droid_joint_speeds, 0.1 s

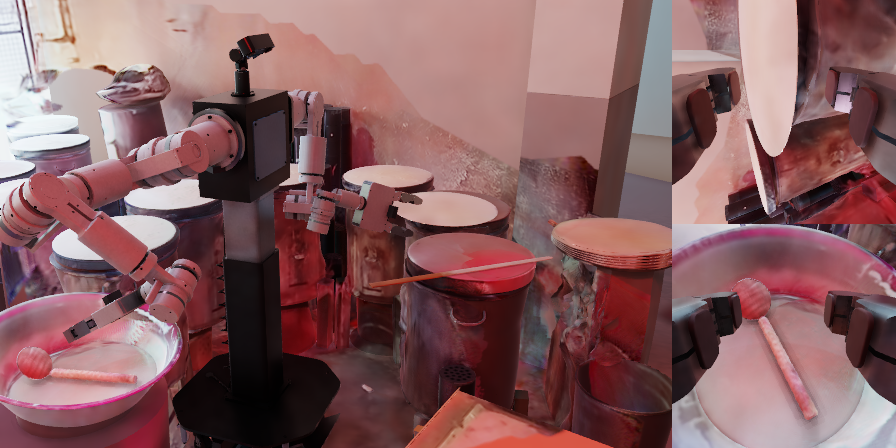R joints 110 2 19 113 -78 91 -152, -203 -524 755, -82 18 -55, 22 98 -1, 101. L joints -92 -109 161 -89 79 136 1, 430 413 821, 42 82 -38, -19 -33 -93, 102. Camera 897 -1674 1569, -32 88 -34, 94 34 0

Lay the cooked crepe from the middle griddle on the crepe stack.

[0.00, 0.00, 0.00, 0.00, 0.00, 0.00, 0.00, 0.00, 0.03, 0.02, 0.00, 0.05, 0.01, -0.02, -0.06, 0.01]
